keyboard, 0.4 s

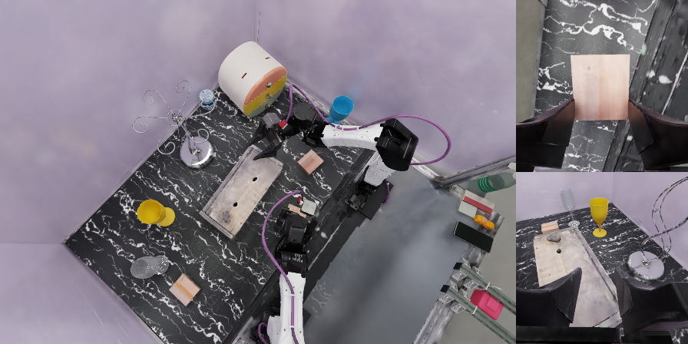R -7 816 314, -88 0 -47, -47 0 88, 49. L 139 949 85, 23 76 61, 92 2 -38, 72. Camera 1056, 1 96 28, 100 -1 0

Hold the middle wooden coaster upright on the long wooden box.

R> d3 f3 s18 i1 q6 j1 L> a10 r44 s18 i1 e3 j1 x41
